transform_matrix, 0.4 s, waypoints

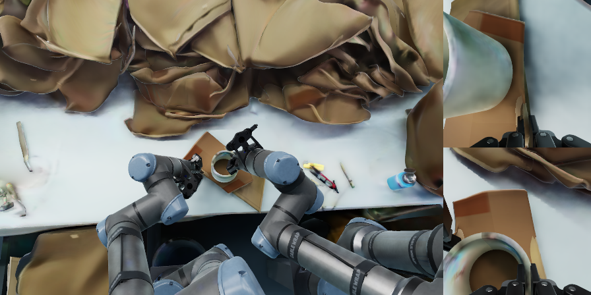R 412 17 110, 36 29 -89, 62 -79 0, 9. L 379 138 37, 12 -45 -88, -69 60 -40, 9. Camera 140 108 1096, 29 -5 -95, -6 -100 3
right matrix: 0.696 0.619 0.364 0.412 0.549 -0.785 0.287 0.017 0.463 0.000 -0.886 0.110; gripper: 0.009
left matrix: -0.709 -0.695 0.124 0.379 -0.663 0.596 -0.452 0.138 0.240 -0.402 -0.884 0.037; gripper: 0.009

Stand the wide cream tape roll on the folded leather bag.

right matrix: 0.690 0.623 0.368 0.412 0.552 -0.782 0.289 0.016 0.467 0.004 -0.884 0.105; gripper: 0.000
left matrix: -0.707 -0.697 0.115 0.378 -0.663 0.599 -0.448 0.137 0.244 -0.393 -0.887 0.037; gripper: 0.000
